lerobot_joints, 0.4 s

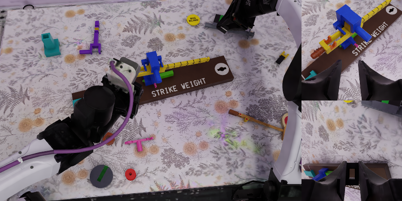R joints -4 131 117 -48 -30 23, 525 -248 111, 45 46 -76, -19 -78 -59, 20. L joints -50 70 40 9 -15 -5, 283 41 183, 79 -52 -32, -55 -84 0, 26. Camera -47 19 813, 42 -2 -91, -7 -100 -1
{"right_j1.pos": -4.5, "right_j2.pos": 130.8, "right_j3.pos": 117.2, "right_j4.pos": -48.1, "right_j5.pos": -29.9, "right_j6.pos": 23.2, "right_grip.pos": 23, "left_j1.pos": -50.2, "left_j2.pos": 69.7, "left_j3.pos": 40.5, "left_j4.pos": 9.2, "left_j5.pos": -15.5, "left_j6.pos": -5.2, "left_grip.pos": 31}

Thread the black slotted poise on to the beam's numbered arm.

{"right_j1.pos": -8.6, "right_j2.pos": 135.4, "right_j3.pos": 120.9, "right_j4.pos": -77.0, "right_j5.pos": -37.5, "right_j6.pos": 51.8, "right_grip.pos": 0, "left_j1.pos": -50.2, "left_j2.pos": 69.7, "left_j3.pos": 40.5, "left_j4.pos": 9.2, "left_j5.pos": -15.5, "left_j6.pos": -5.2, "left_grip.pos": 31}
